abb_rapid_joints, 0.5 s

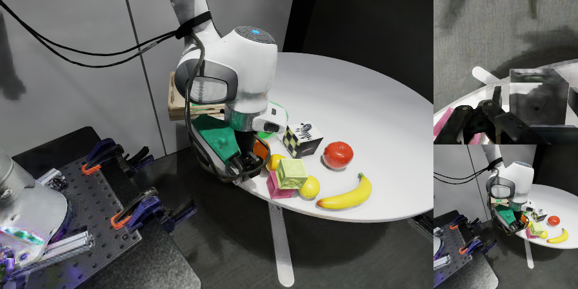R joints 8 31 -21 -137 35 162 -33, 439 -155 31, -3 -1 -100, 18 98 -1, 77. Camera 155 -388 493, 47 53 -71, 75 -66 0
MoveAbsJ [7.6,31.2,-20.6,-137.4,35.2,162.4,-33.2], vmax, fine, tool0;
g_MoveTo 76.7;

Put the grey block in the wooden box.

MoveAbsJ [5.5,30.9,-18.5,-137.6,37.8,164.2,-36.8], vmax, fine, tool0;
g_MoveTo 31.4;
